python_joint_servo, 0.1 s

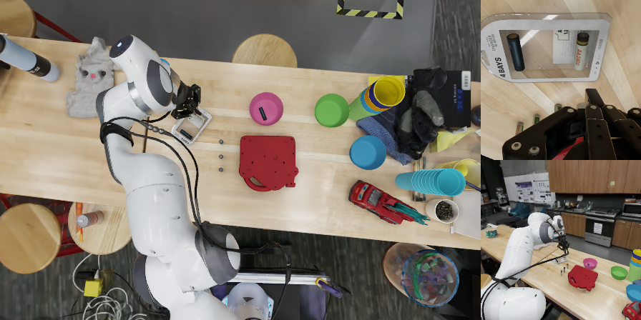R joints 28 53 -15 -61 -4 94 146, 669 164 86, -22 -33 -92, 78 -62 4, 0. Camera 449 -3 963, 6 3 -100, -1 -100 -3
arm.servo_j([0.484, 0.918, -0.258, -1.056, -0.069, 1.639, 2.551])
arm.gripper.move(0.000)

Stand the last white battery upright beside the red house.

arm.servo_j([0.454, 1.035, -0.237, -0.885, -0.028, 1.578, 2.556])
